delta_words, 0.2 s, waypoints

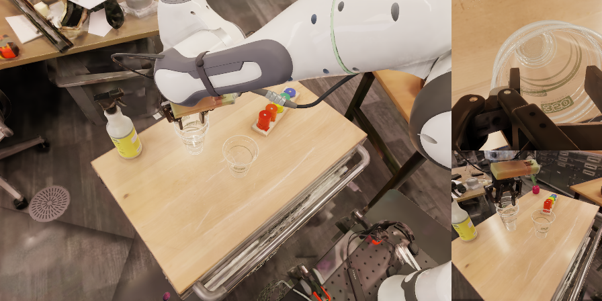R -88 639 494, -2 100 -3, -92 -3 -39, 56. Camera 768, 0 84 54, 100 0 0

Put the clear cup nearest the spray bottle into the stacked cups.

R left 2 down 14 away 2 tipaway 1 tipleft 1
